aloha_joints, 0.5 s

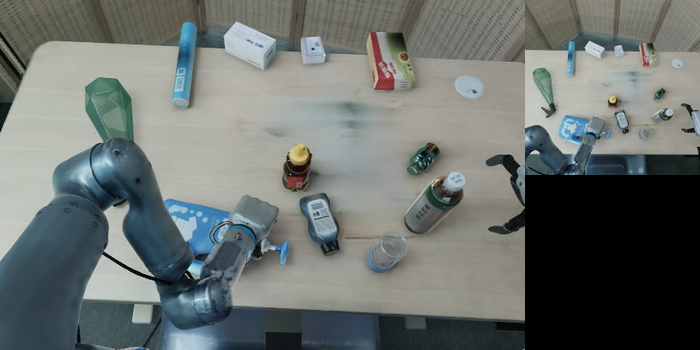R joints 8 -67 3 -99 -81 76 -17, 339 -358 195, 26 62 -74, 93 6 37, 102, tips -50 64 131, -57 155 130, -60 81 85, -71 68 75, -75 71 47. L joints -77 -111 1 -101 4 85 46, 273 43 40, -24 -16 -96, 95 -22 -21, 31, tips -11 92 118, 4 121 138, 8 93 80, 28 73 79, 50 83 86. Camera 13 23 848, 46 3 -89, 7 -100 0
[-1.342, -1.941, 0.018, -1.771, 0.074, 1.476, 0.795, 0.31, -0.011, 0.092, 0.118, 0.004, 0.121, 0.138, 0.008, 0.093, 0.080, 0.028, 0.073, 0.079, 0.050, 0.083, 0.086, 0.148, -1.163, 0.058, -1.722, -1.416, 1.328, -0.292, 1.00, -0.050, 0.064, 0.131, -0.057, 0.155, 0.130, -0.060, 0.081, 0.085, -0.071, 0.068, 0.075, -0.075, 0.071, 0.047]

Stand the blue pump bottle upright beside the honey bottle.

[-1.165, -1.614, 0.067, -2.014, 0.406, 1.336, 0.518, 0.00, -0.011, 0.092, 0.118, 0.004, 0.121, 0.138, 0.008, 0.093, 0.080, 0.028, 0.073, 0.079, 0.050, 0.083, 0.086, 0.148, -1.163, 0.058, -1.722, -1.416, 1.328, -0.292, 1.00, -0.050, 0.064, 0.131, -0.057, 0.155, 0.130, -0.060, 0.081, 0.085, -0.071, 0.068, 0.075, -0.075, 0.071, 0.047]
